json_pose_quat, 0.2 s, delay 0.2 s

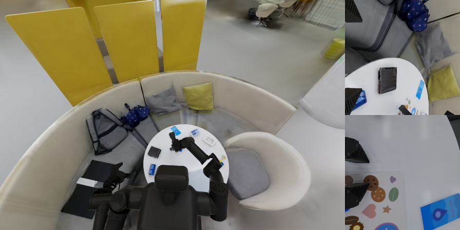R 506 -1 22, 31 15 -94, 43 -90 0, 38. L 271 344 171, 79 -21 -58, -27 -96 -1, 108. Camera -106 -21 1284, 63 4 -77, 6 -100 0
{"right": {"position": [0.506, -0.001, 0.022], "rotation": [0.038, -0.961, -0.215, -0.170], "gripper": 0.038}, "left": {"position": [0.271, 0.344, 0.171], "rotation": [0.057, 0.879, -0.123, 0.457], "gripper": 0.108}}

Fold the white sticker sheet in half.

{"right": {"position": [0.506, -0.003, 0.020], "rotation": [0.034, -0.961, -0.216, -0.168], "gripper": 0.000}}
